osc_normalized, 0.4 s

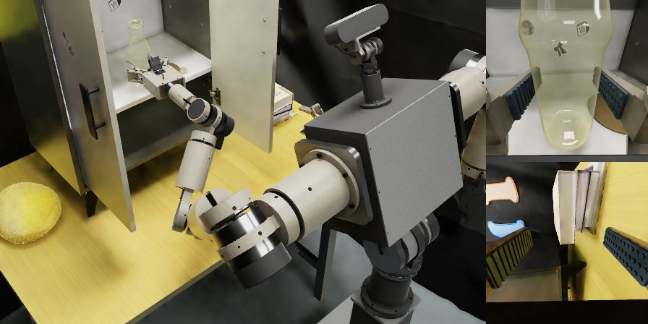R 563 -232 120, 98 -2 -17, -17 0 -98, 76. L 793 193 401, 99 -12 -5, -12 -99 0, 59. Base. Camera -450 935 1248, 56 -51 -65, -67 -74 0

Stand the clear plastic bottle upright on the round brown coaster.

[0.000, 0.000, 0.000, 0.000, 0.000, 0.000, -1.00, 0.052, -0.121, -0.003, -0.008, 0.001, -0.025, -0.38, 0.000, 0.000, 0.000]
